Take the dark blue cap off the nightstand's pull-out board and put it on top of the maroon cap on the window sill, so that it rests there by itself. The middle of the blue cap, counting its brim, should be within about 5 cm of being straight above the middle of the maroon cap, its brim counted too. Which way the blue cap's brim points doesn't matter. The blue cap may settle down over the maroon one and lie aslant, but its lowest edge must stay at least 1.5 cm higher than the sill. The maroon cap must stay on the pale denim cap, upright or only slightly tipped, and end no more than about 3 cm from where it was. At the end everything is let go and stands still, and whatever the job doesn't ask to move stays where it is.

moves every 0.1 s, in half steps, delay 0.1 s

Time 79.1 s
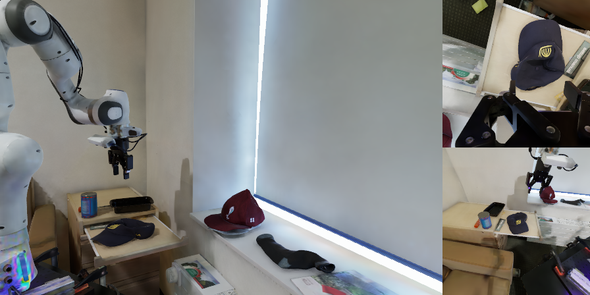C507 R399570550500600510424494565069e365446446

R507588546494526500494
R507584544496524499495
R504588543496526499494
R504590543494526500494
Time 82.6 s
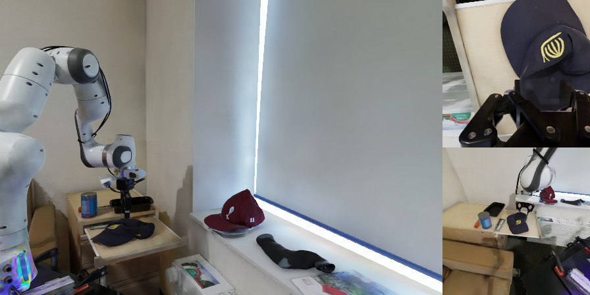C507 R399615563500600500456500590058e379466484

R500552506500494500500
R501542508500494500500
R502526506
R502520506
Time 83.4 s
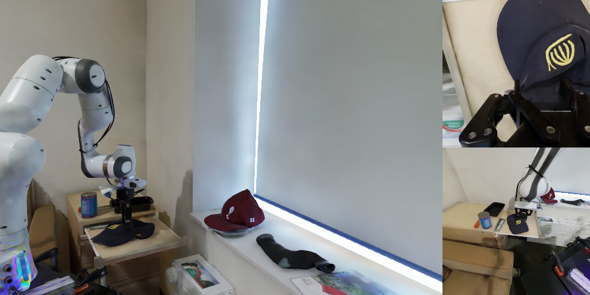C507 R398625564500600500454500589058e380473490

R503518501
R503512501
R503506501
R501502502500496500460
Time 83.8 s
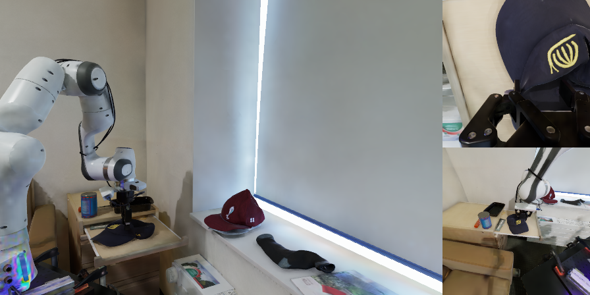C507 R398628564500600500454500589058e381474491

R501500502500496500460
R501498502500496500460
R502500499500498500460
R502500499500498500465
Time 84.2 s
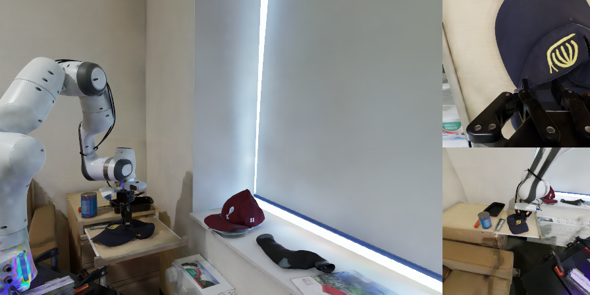C507 R398628564500600500453500588031e381474492

R499500498500498500474
R499500498500500500483
R499500498500500500488
R499500498500500500489
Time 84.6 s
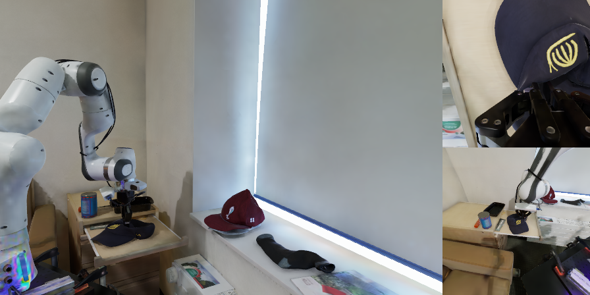C507 R399628564500600500453500588011e381474491

R499500498500500500490
R499500498500500500490
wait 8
R501476496
R504452492
R511412488503506501490
R516374480504510501490
R527342468508520499490
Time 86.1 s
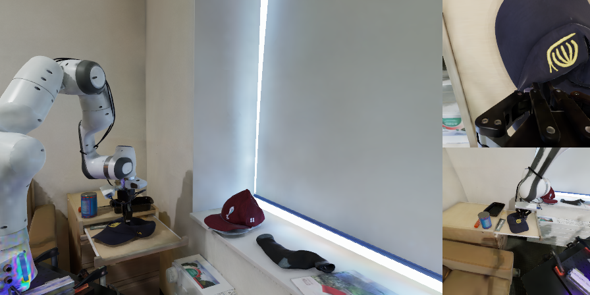C507 R400624565501600501453499588011e380472489

R533326455512530498490
R523366454508526499490
R528370446509532501490
R534372444511536501490
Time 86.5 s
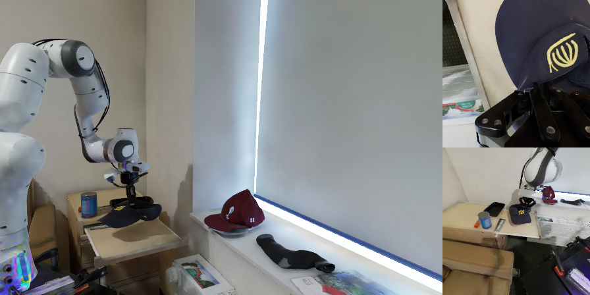C507 R406605563504600507462495592011e377461477

R553366440515542499490
R567356435516546499490
R578358431519546500490
R582362430519546500490
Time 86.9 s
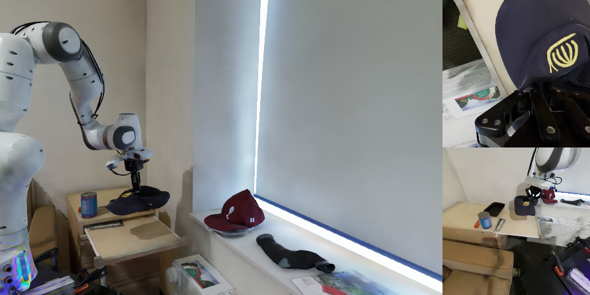C507 R415588558508599514479488597011e374453463

R590374429519546500490
R595384432519546500490
R589406440516542499490
R581422447515536499490
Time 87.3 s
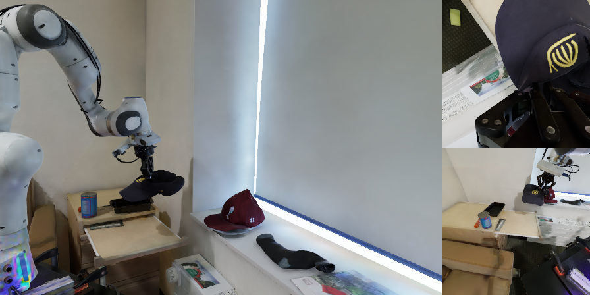C507 R431571550514596523499477597011e372448450

R574436456513534500490
R550454468509524501490
R554458473511524501490
R564460476511526501490
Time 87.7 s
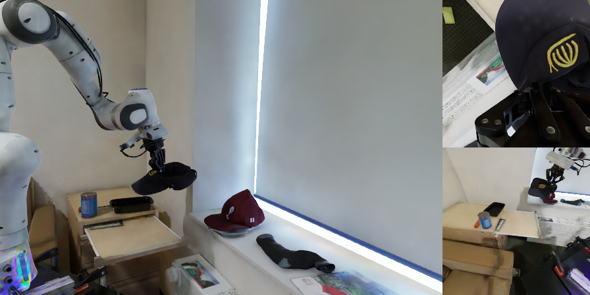C507 R443563544518595526513472595011e371446444

R578456476514528497490
R564460483512524498490
R570464487512524498490
R575466491513526500490
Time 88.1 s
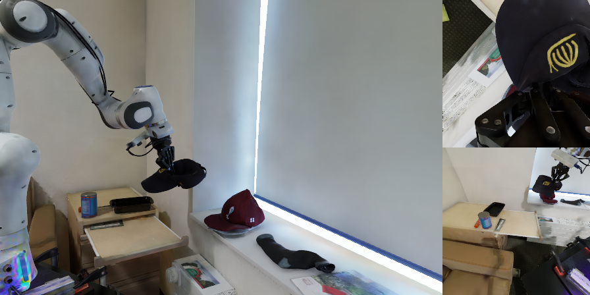C507 R453560540523593528522467592011e372446442

R590468493515528499490
R577474495513524500490
R583486501512524498490
R589494506512526498490
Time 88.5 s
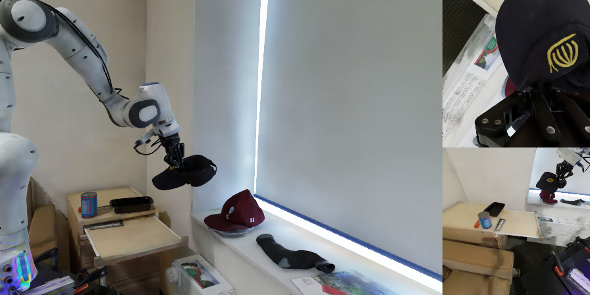C507 R463556537527591531531462587011e373447443

R600498508514528497490
R585498509510522499490
R589504514510524499490
R593508519512526498490
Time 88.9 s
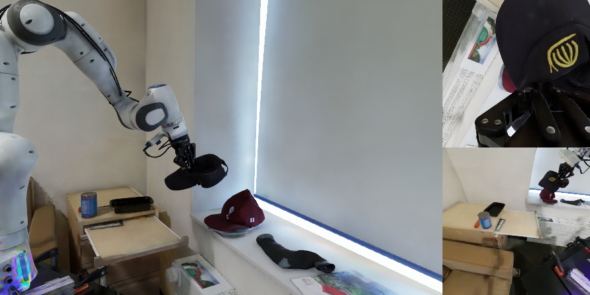C507 R475557536532589532540457581011e377448447

R603512522515528499490
R585510520513522500490
R587518525510520499490
R587522532510518499490
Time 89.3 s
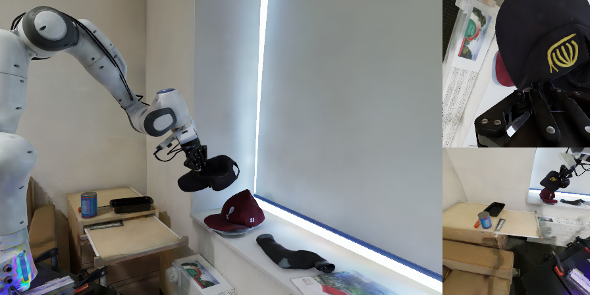C507 R487559537536587533549452573012e383451454

R586524536510518499490
R579524534508516499490
R569524536506512500490
R556520536506508500490
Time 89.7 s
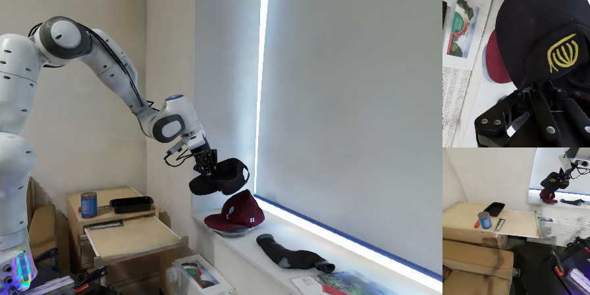C507 R496563539539586532552450569012e388455460

R548514535506506500490
R540510531507504502490
R534506526505504503490
R531504523
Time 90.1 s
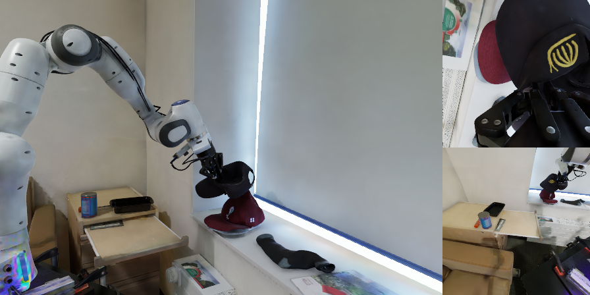C507 R501566542541586532554449568012e392458464

R529504522
R527504523
R525506523
R520502521
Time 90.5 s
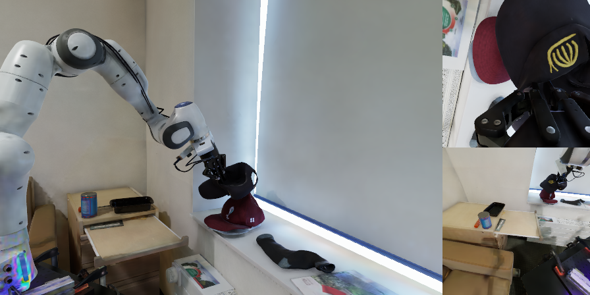C507 R505568544541585532554449567012e394460466

R516500516
R511496513
R508494512
R506494513
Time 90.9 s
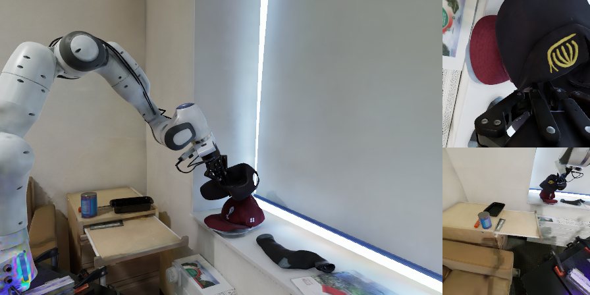C507 R506569544541585532554449567012e395461467

R506494513
R506496511
R504498505
hold
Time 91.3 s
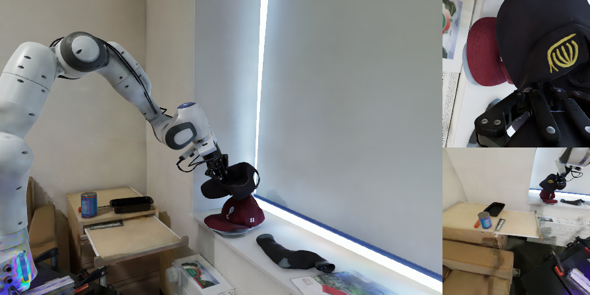C507 R506568546541585533555448566012e396462467

hold
hold
hold
hold
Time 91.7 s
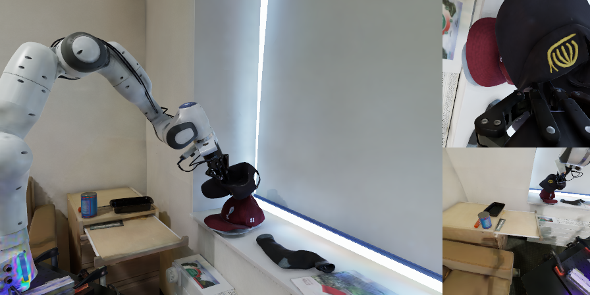C507 R507568546540585533555449566012e397462467

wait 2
R502520499
R504542499500502500490
R508562497
R512570498499504498490
R515554501
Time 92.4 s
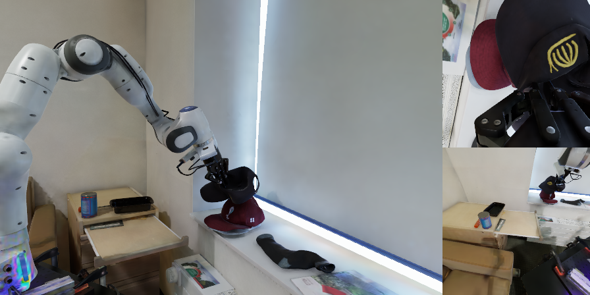C507 R506574545538586532556450566012e398464468

R516546503501504497490
R516536505
R516532505503504497490
R516528503503502495490
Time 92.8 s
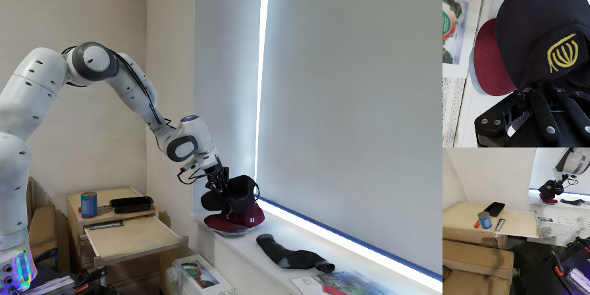C507 R507582545538587531558451566012e401467471

R514524504503502495490
R512520504
R512516504
R511514502
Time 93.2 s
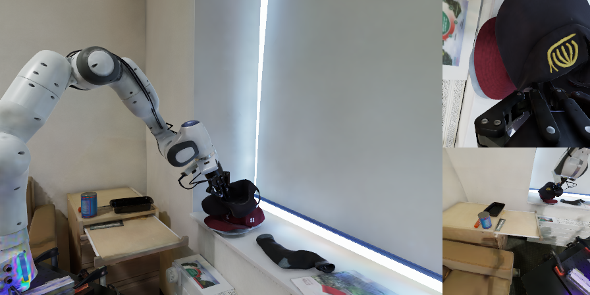C507 R508586545538587531558451565012e404470472

R511514502
R510512503
R510506503
R508502504
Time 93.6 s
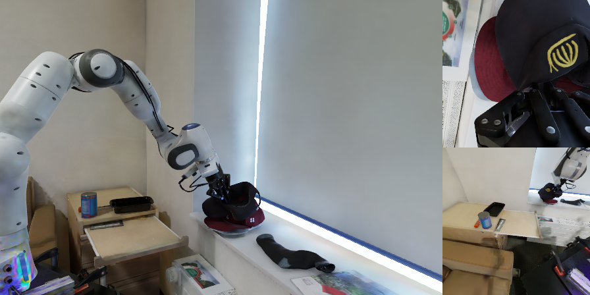C507 R508589545538587531558451565012e405471473

R507498502
R507496502
R507496502
R504498501
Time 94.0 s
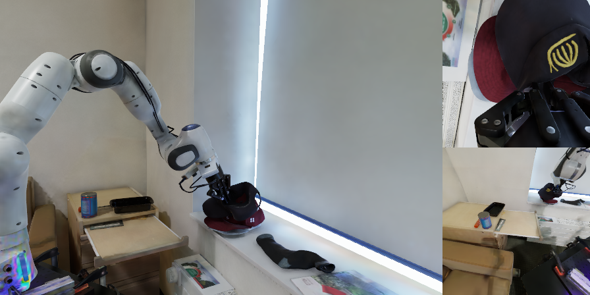C507 R509589545539587531558450565012e405471473

hold
hold
hold
R499500498500500500538
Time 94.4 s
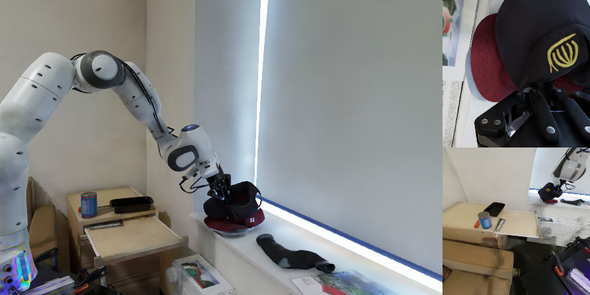C507 R509589545540586532557449564012e405472473

R499498498500500500538
R499498498500500500538
R497500499500500500530
R497500499500500500520
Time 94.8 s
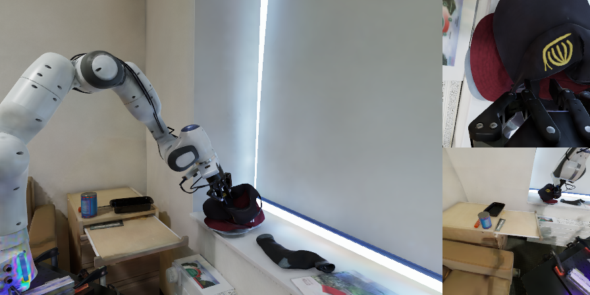C507 R509588545541586532557449564034e406472473

R496500499500500500511
hold
hold
hold
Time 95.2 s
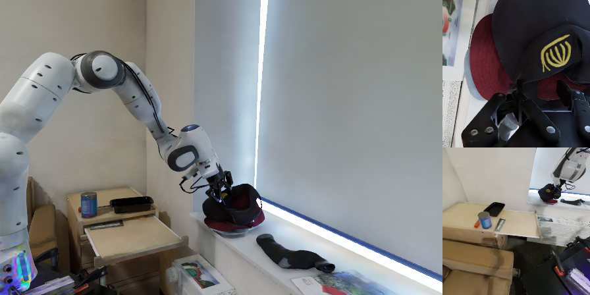C507 R509589545541586532557449564050e405471473

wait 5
R489476493
R481454487
R468420475498500501506
R455394467499500503506
R441376457497500503522
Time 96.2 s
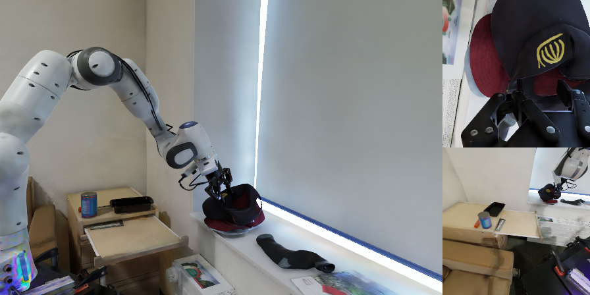C507 R508583545542585533556448564054e403468471

R433370451497500505517
R432378449497500505527
R432390449498502507518
R449428460496502508510
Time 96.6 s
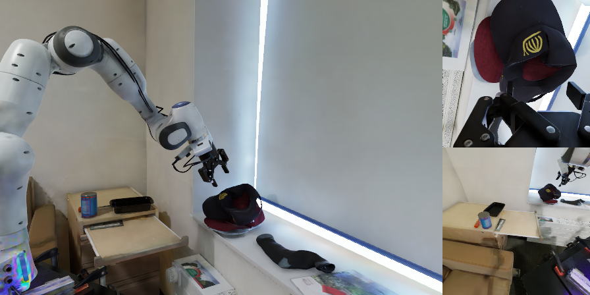C507 R502565540542584533555447564080e392458464

R463462470496504506500
R476488481497504505500
R487502487497504503500
R493504492
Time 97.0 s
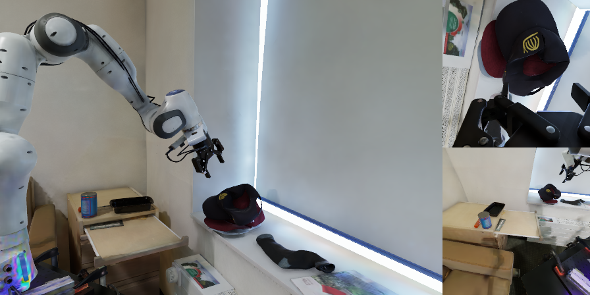C507 R498557537541585533556448564086e386453457

R496500495
R499498496
R499498496
R499496498
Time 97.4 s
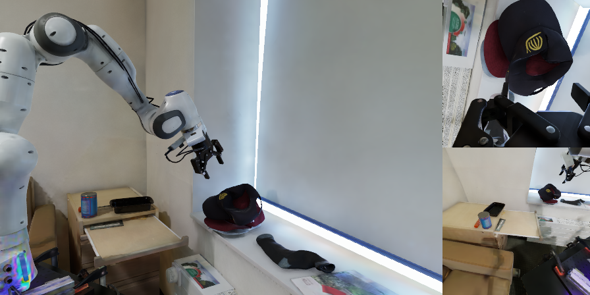C507 R497558536541585532557449564086e386453457

R499496498
hold
hold
hold
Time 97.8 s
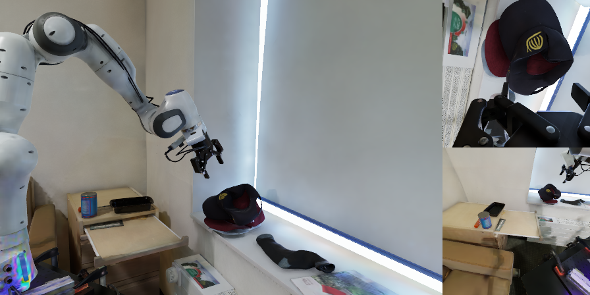C507 R497558536541586532557449564086e386453457

hold
hold
hold
hold
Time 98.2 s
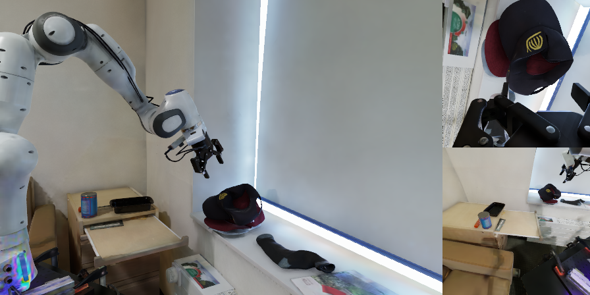C507 R497557536541586532557449564086e386453457

hold
hold
hold
hold
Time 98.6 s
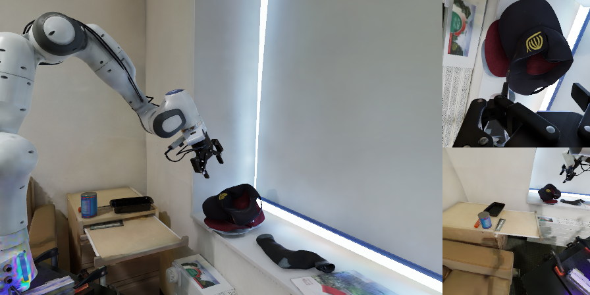C507 R497557536541586532557449564086e386453457

hold
hold
hold
hold
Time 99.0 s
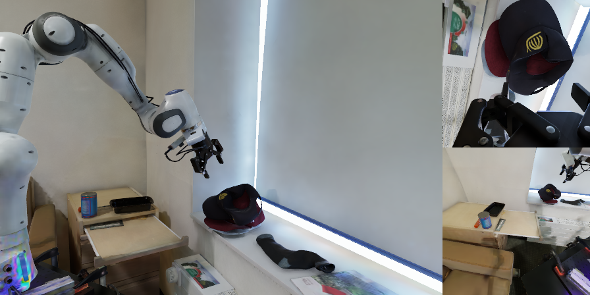C507 R497557536541586532557449564086e386453457

done
